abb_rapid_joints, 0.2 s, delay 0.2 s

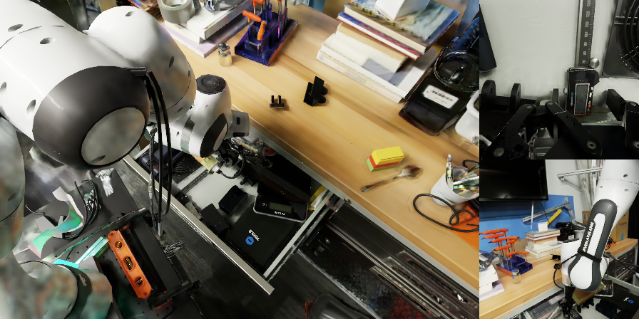R joints 8 34 9 -131 -20 165 22, 478 178 206, 0 0 -100, -20 98 0, 63. Camera 287 -242 1052, 25 40 -88, 83 -55 -2
MoveAbsJ [7.9,34.0,9.2,-130.9,-19.6,165.1,21.7], vmax, fine, tool0;
g_MoveTo 63.1;

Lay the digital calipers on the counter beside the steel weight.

MoveAbsJ [8.0,34.2,9.1,-130.7,-19.6,165.2,21.8], vmax, fine, tool0;
g_MoveTo 22.9;
